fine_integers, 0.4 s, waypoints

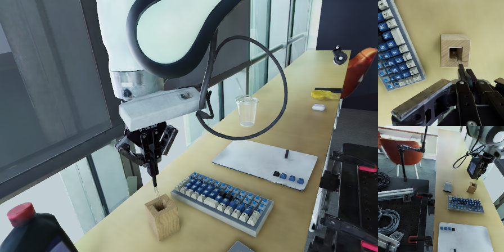R 671 282 173, 3 0 -100, 36 93 1, 8. Camera 352 557 450, 56 -72 -41, -81 -57 -9
67087,28234,17338,5656,30645,60,769

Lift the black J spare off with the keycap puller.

64135,25519,21099,8643,29744,605,0
